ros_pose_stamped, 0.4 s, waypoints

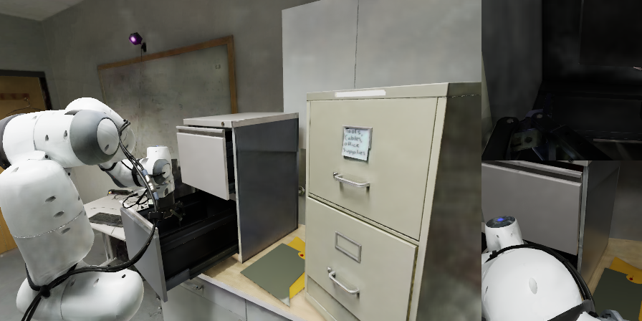R 413 219 262, -2 -3 -100, 97 -25 -1, 83. Camera -184 -539 760, 81 53 -24, 54 -84 -5
pose: {position: {x: 0.4131, y: 0.2190, z: 0.2617}, orientation: {x: 0.791, y: 0.612, z: -0.016, w: 0.006}}
gripper: {position: 0.0830}

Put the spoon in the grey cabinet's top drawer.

pose: {position: {x: 0.5499, y: 0.1627, z: 0.1830}, orientation: {x: 0.787, y: 0.607, z: -0.073, w: 0.077}}
gripper: {position: 0.0829}
